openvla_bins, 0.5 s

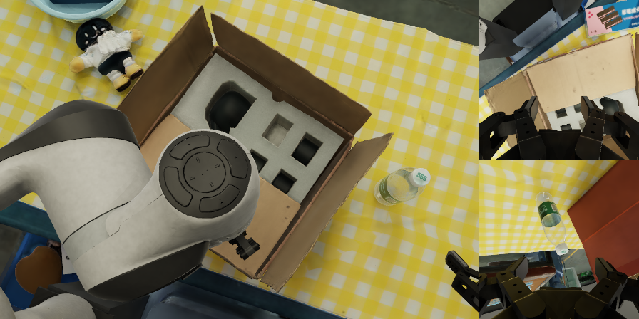R 364 146 786, -30 -53 79, -95 6 -32, 85. L -25 79 705, 0 21 98, -60 -78 17, 55. Camera 1102, 0 -20 -98

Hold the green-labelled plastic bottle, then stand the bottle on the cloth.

129 133 178 188 137 93 254 128 128 128 128 128 128 164
